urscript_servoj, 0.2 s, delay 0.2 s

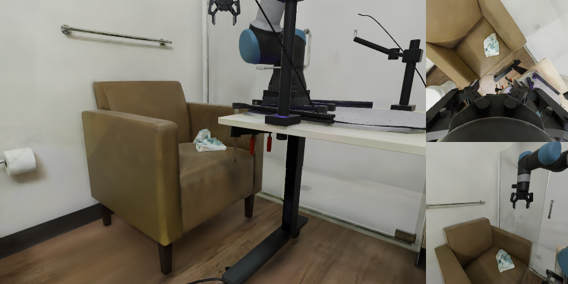R joints -203 -116 116 -90 -90 18, 333 1 316, 0 -1 -100, -66 -75 0, 85. Camera -488 986 70, 65 -72 -24, -74 -67 0
servoj([-3.5506, -2.0301, 2.0264, -1.5725, -1.5739, 0.3104])
rq_move(0)

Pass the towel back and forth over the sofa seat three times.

servoj([-3.5470, -1.9052, 2.0201, -1.6929, -1.5738, 0.3024])
